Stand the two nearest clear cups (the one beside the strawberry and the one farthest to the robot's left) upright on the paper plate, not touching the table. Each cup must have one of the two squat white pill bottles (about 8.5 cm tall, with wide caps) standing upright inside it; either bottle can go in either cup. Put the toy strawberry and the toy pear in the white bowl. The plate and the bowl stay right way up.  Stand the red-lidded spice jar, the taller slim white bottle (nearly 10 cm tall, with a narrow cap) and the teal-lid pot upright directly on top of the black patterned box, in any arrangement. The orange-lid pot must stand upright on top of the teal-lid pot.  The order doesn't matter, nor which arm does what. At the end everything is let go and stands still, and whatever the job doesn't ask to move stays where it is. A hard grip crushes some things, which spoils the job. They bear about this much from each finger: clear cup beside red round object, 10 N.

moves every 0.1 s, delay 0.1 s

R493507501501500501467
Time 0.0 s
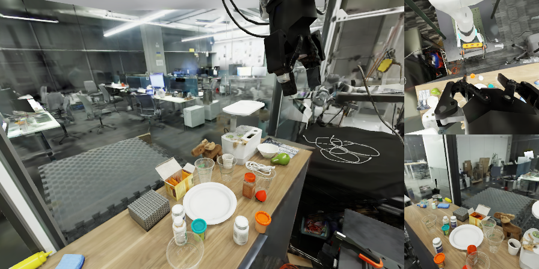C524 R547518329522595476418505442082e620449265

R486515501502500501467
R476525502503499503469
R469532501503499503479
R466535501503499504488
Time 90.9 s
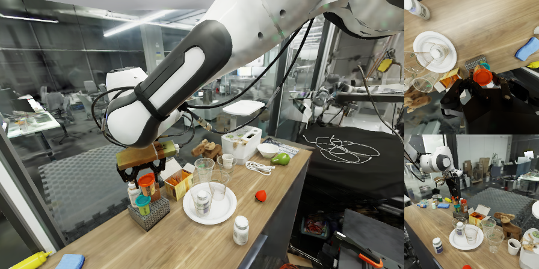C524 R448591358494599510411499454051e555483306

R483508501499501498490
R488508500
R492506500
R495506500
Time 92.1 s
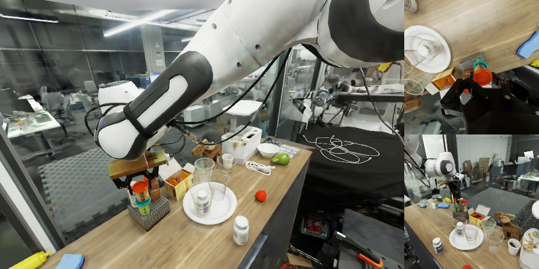C524 R443597359495599510411500455051e550491307

R500504498
R501504497
R501503498
R501503498
R501503498
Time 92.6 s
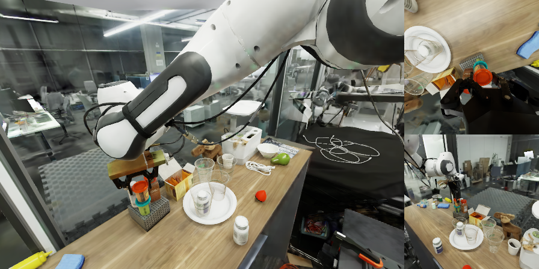C524 R443597359496599510411500455051e549492307

R501503498
R501503498
R501503498
R501503498
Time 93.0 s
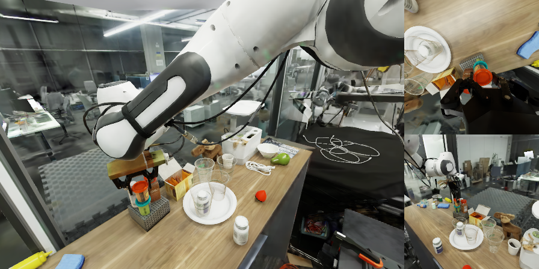C524 R443598359496599510411501455051e549492307

R501502498499501500521
R501502497499501500521
R501502497499501500521
R500500498499500500515
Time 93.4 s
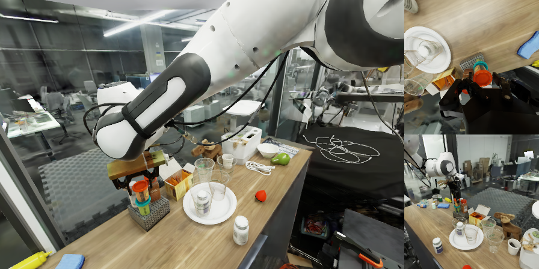C524 R443599359496600509410501455066e549492307

R501486498499500500506
R502473497
R511466494
R522461490499499500500
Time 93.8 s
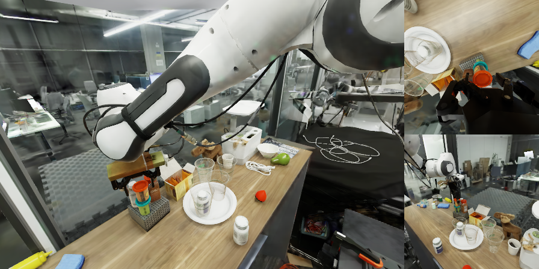C524 R443597359496599510410501456072e550491307

R537467487498498499489
R551475483497497499489
R560485482497496498491
R564492482497494499500
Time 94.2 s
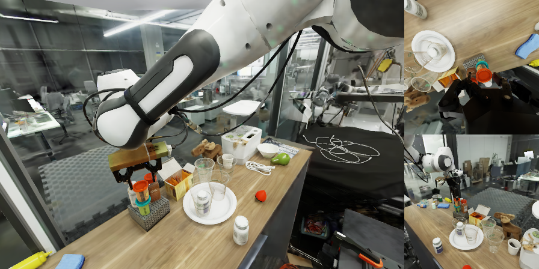C524 R450590358497599510411502455060e554484306

R564496480496493500500
R564498479496493501500
R563499479496493501500
R562499479497493501500
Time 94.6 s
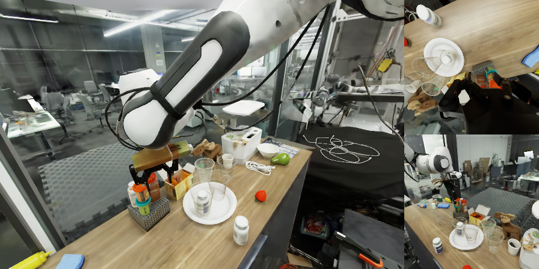C524 R464592355499600508413503451060e562475304

R562500478497493501500
R561500478497493501500
R560501478497492501500
R560501479497492501500
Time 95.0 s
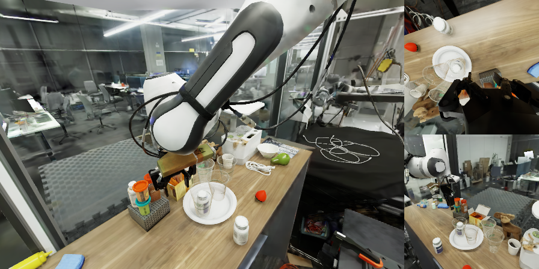C524 R478595352500600506415503447060e569468303

R559502480497492501500
R559503480497493501500
R558503481497493502500
R558504481497493502500
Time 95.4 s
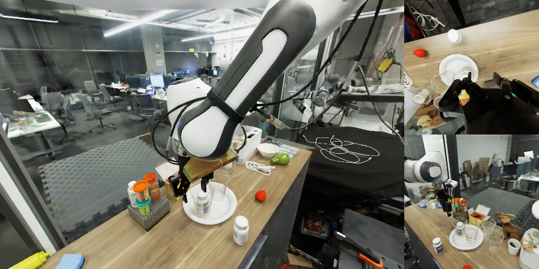C524 R492599349501600504418503442060e575463301

R557504481498493502500
R557504482498493502500
R556505481498493502500
R554506482498494501500
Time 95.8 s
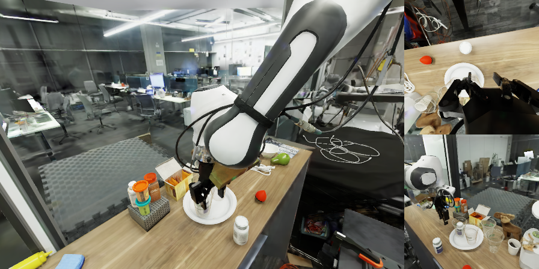C524 R506603346501600501421502438060e580460300

R542502485499495502500
R537502486499496502500
R532502487500496502500
R531503488500496502500
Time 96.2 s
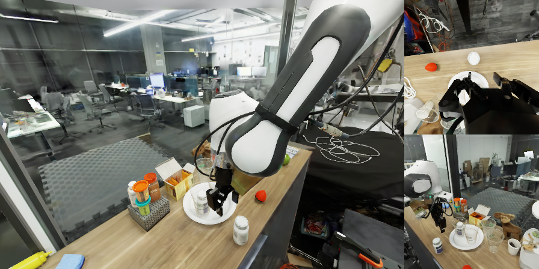C524 R515607344502600500423502436060e583459299

R527502489500496502500
R523502491500496502500
R519502493500497502500
R516502494500497502500
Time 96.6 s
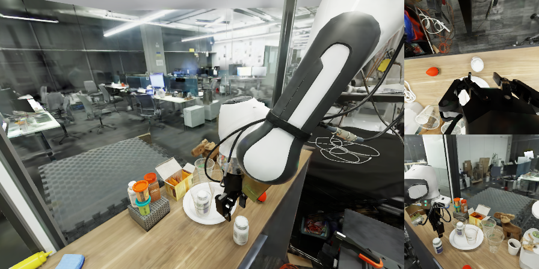C524 R520609342502600500424501435060e584459299

R514503494500497502500
R513504495500497502500
R512505495500497502500
R512506496
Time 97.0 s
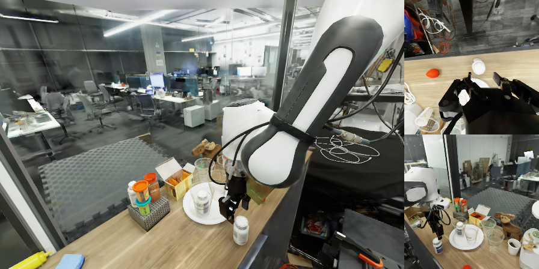C524 R522611341502600499425501434060e584459300

R511504496
R509502497
R508500497
R508498498
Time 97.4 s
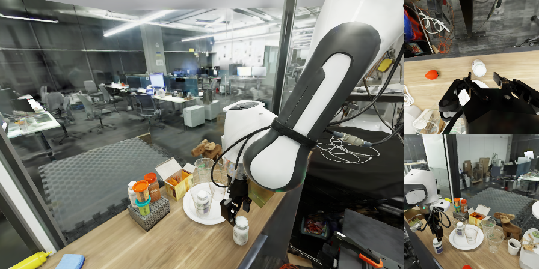C524 R522613341502600499425500434060e583459301

R508498498
R508498498
R508498497
R506497497
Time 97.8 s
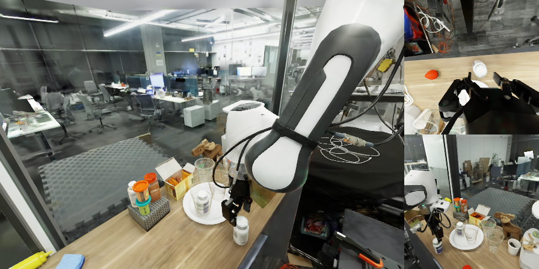C524 R524613341501600499426500433060e583459301

R503495497
R501494497
R499495498
R499497498
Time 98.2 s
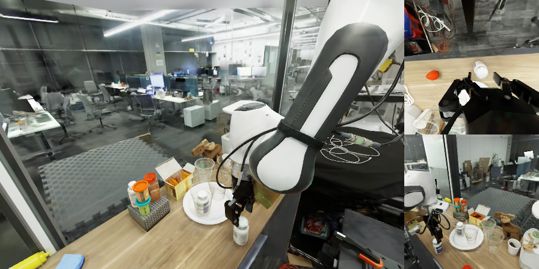C524 R525613340500600500427500432060e584459300

hold
hold
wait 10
R499501501
R499501501
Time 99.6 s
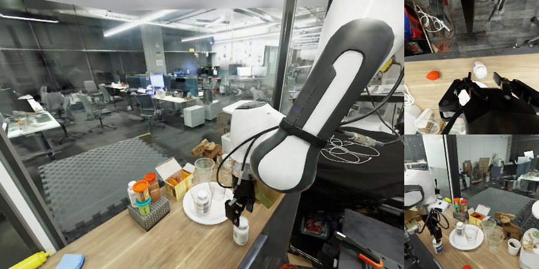C524 R525612340500600499426500432061e585458300

R498501501
R498500502
R498500502
R498506502
R499513502
R499518501
R499522502
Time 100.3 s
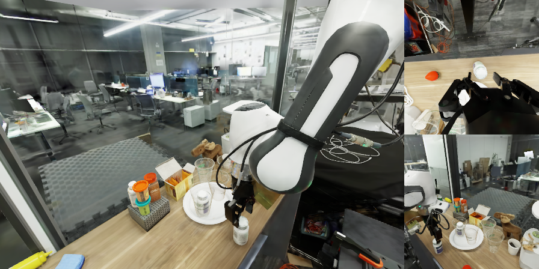C524 R525614339501600498426500432061e584459301

R498517503
R498511504
R498505505
R497501505503500501500
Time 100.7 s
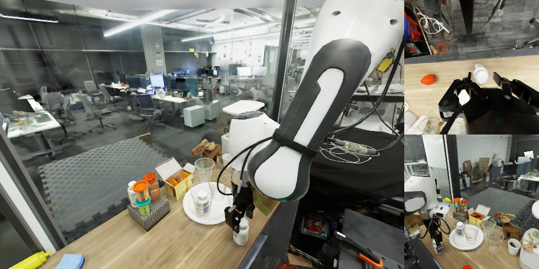C524 R525618339501600497426499433061e581461303

R498500505503500501500
R499500503
hold
hold
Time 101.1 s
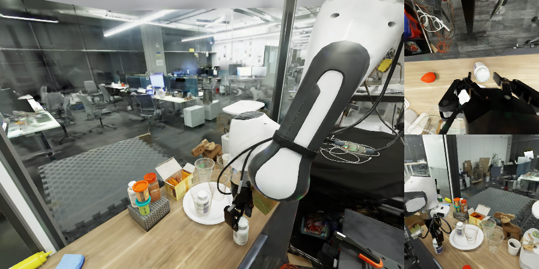C524 R524618341500600499427500432061e581461303

R500501498501501500460
R501500499500501500460
R502500499500500500460
R502500499500500500460
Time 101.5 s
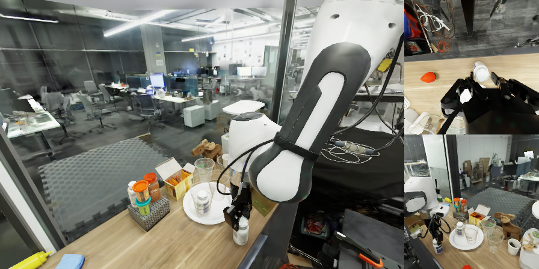C524 R524618341500600500426500433040e580462303

R502500499500500500460
R502500499500500500461
R502491500500500500461
R502482500
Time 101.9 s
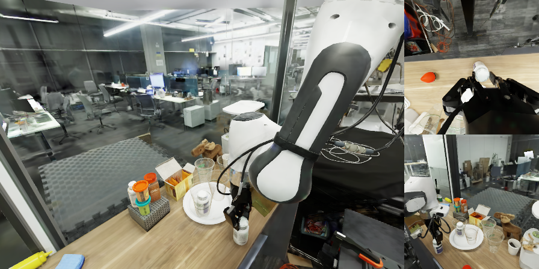C524 R524618341500600500426500433040e581461302

R500465505
R499448509
R497438517499498499490
R494433524499497500490
R490437532498496500490
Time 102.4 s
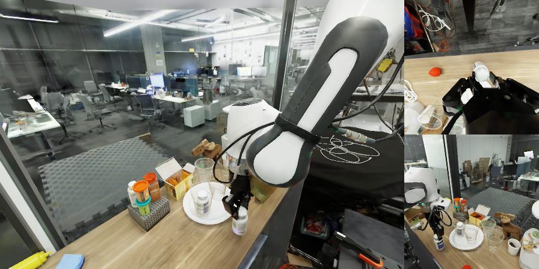C524 R523606346500600502426501433040e586457298

R488443537498496500490
R486453537497495500490
R485461536497495500490
R484468535497495500490
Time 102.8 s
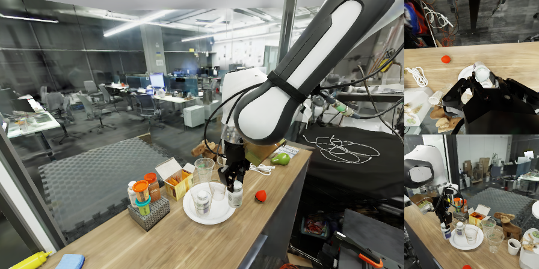C524 R520591357500600503428502431040e591454295

R484471535496496499490
R483475537496496499490
R481479539496496500490
R480485541496495500490
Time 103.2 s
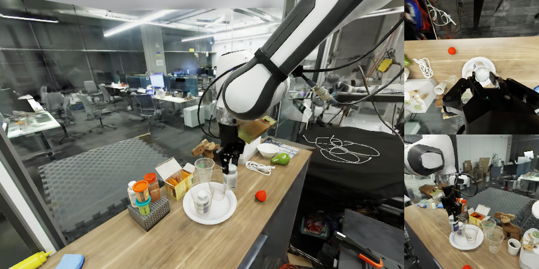C524 R518583368501600503429503429040e591455298

R479489543496495500490
R479499541496495500490
R478508540496495500490
R481522533496495500490
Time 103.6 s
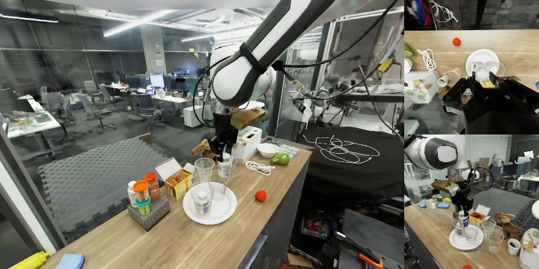C524 R514581380500600504431503428040e588459304

R483533526496496500490
R486541518496496500490
R487544514497495500490
R488544511498495501490
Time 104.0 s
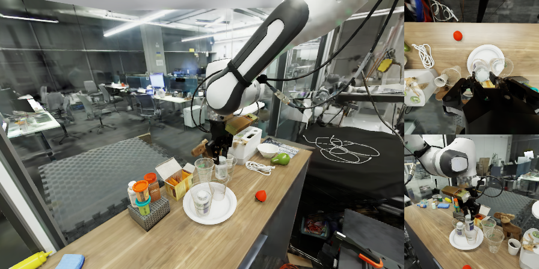C524 R513591385501600501432502427040e583464311

R489543510498495501490
R491529508499496501490
R492526508499496501490
R492522507500496501490
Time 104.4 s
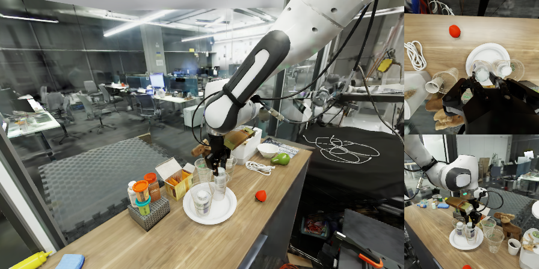C524 R512604386501600500433501425040e578470317

R493517507500496501490
R493517506500496501490
R494515506500497501490
R494514506500497501490
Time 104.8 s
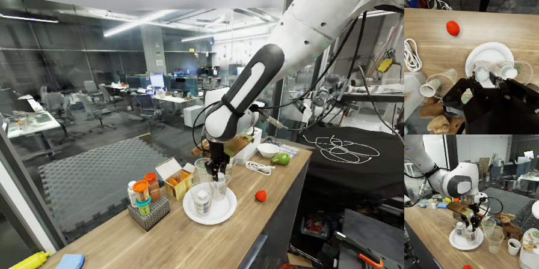C524 R511610386501600500434501425040e577473319

R494511506500497501490
R494510506500497501490
R493508506500497501490
R494508506500497501490
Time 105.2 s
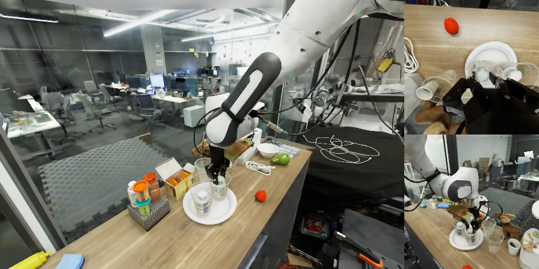C524 R512614386501600500434501425040e575475321

R494508505
R494508505
R494505505
R494504505
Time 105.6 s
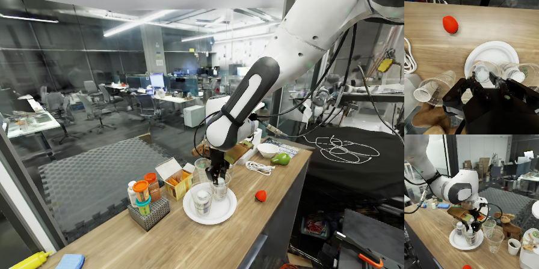C524 R511616386501600500434501424040e575476321

R494504505
R494504505
R494504505
R494504505
R495504504
R496504503
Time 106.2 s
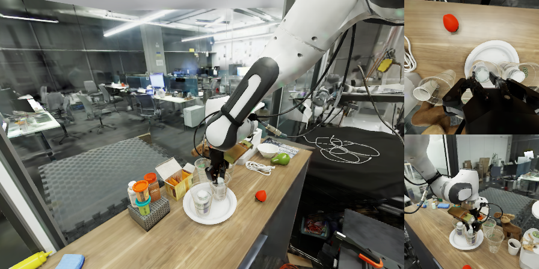C524 R511616387500600501436501424040e575476321

R497504502
R497504502
R497504501
R497503501499499500514
R497502501499499500506
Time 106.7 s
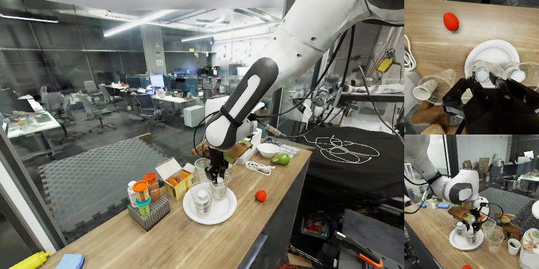C524 R511616387500600501436501423040e575477322

R497502501499499500506
R498501501
R498492501
R498482501
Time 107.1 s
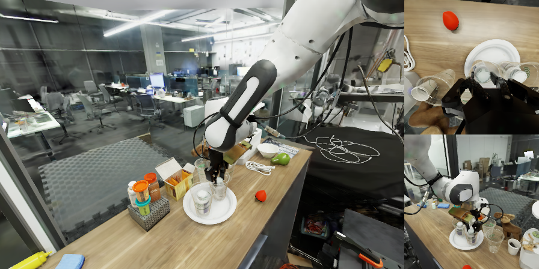C524 R510617388500600500436501423045e574477322

R499471500
R502461498
R506448496498500499521
R509439494498500499521
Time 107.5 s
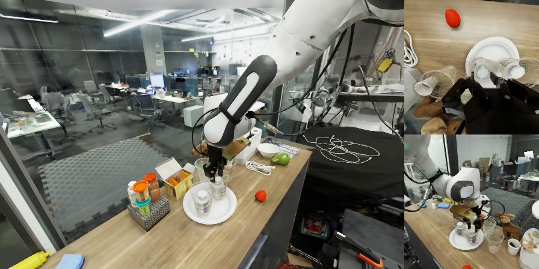C524 R509611390500600502436501423048e576475320

R518441493498500499518
R526447492497500500509
R538462490497500500500
R546475488496500500500
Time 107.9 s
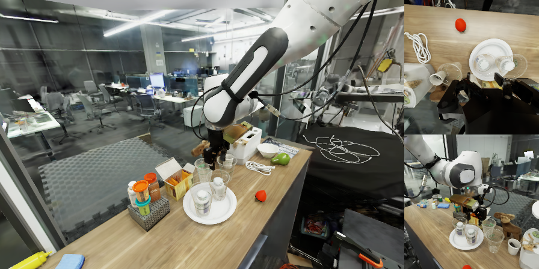C524 R513596392500600503437503423066e580469316

R538486485496501500500
R537492484496501500500
R533494484497500501500
R531494486
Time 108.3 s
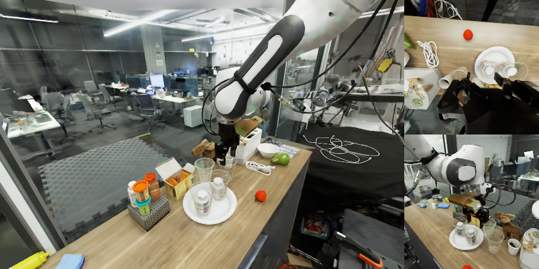C524 R522595392501600502436502423066e585465314

R524493487
R521492489
R518493489
R517493489
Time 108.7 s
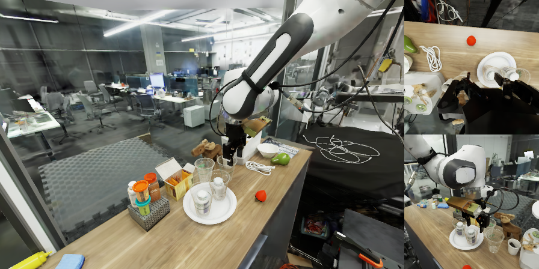C524 R529595392502600501437502422066e588464313

R516494489
R515493490
R515493490
R514493490
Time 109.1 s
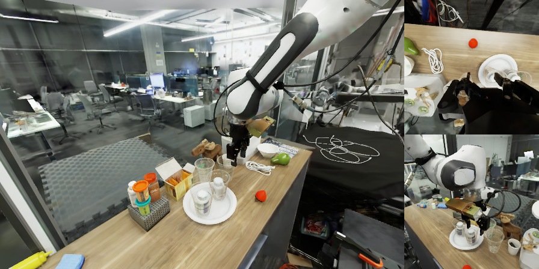C524 R532596392502600500437502422066e589463313

R513493490
R510493490
R507493490
R505492490
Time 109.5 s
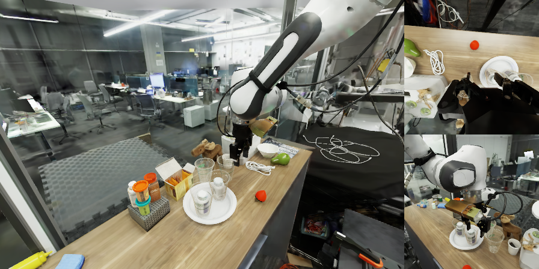C524 R535596392502600500437501422066e590462312

R504492490
R504493491
R503494493
R502497496
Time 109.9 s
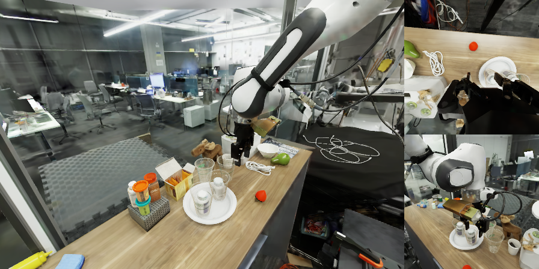C524 R535594390500600500437500423066e591461311

hold
hold
R498502501
R498502501
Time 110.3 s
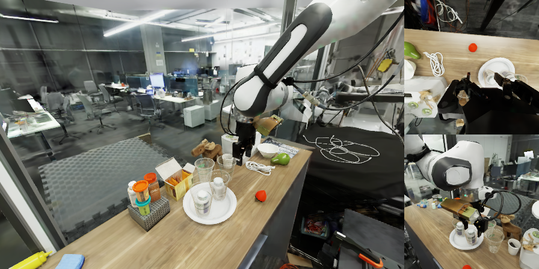C524 R536593389500600500437500423066e592460309

R498502502
R498502502
R498502502
R498502502
R498502502
R498502502
R498502502
R499501502
R499500502
R499499502
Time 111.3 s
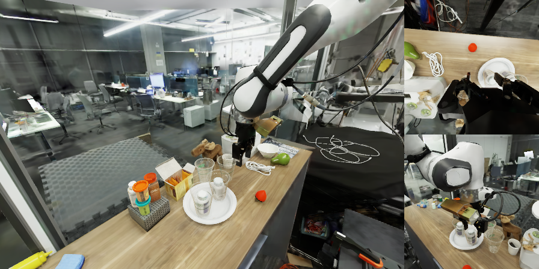C524 R536594389500600500437500423066e591460310

hold
hold
hold
R501503497499500499500e498501501
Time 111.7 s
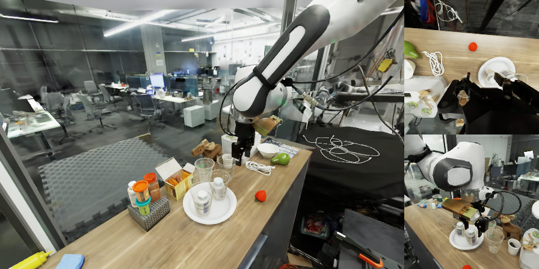C524 R535594389500600500437500423066e591461310

R503512491497501499500e493503501
R505524483494501499500e486506502
R510537475491501499500e477510502
R516547468489501499500e469513500
R522552466490501498500e462515496
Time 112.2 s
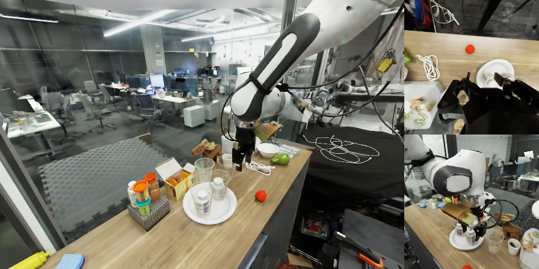C524 R536602384499600492435493424066e586463311

R528550469492502497500e457516490
R532543476496502497500e454516483
R535533486501503497500e453516475
R535521497505503498500e455515468
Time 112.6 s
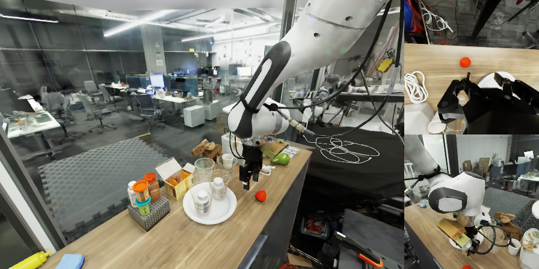C524 R544617376499599483433487427066e574468309

R533509507509502498500e458513464
R529498514512501499500e464511462
R524490518513501499500e470509463
R519487517513500499500e478506467
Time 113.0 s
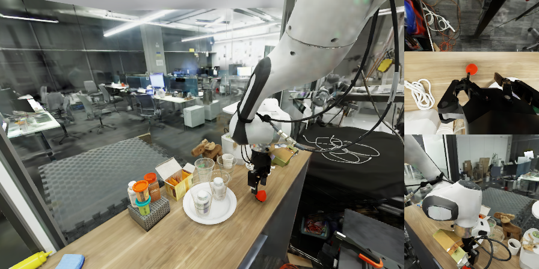C524 R551619378499600491431493428066e563472301

R515488513510500499500e485504475
R512492507507500499500e492501483
R510495502504501499500
R510497500503501499500
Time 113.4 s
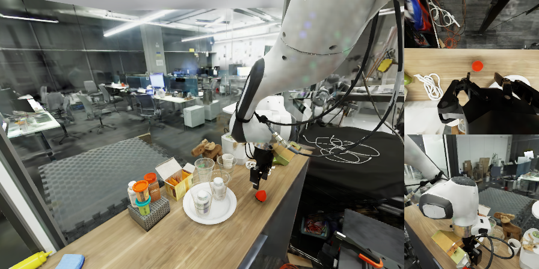C524 R552616382499600498432498427066e558474295

R509497499
R509497499
R508496498
R506497498
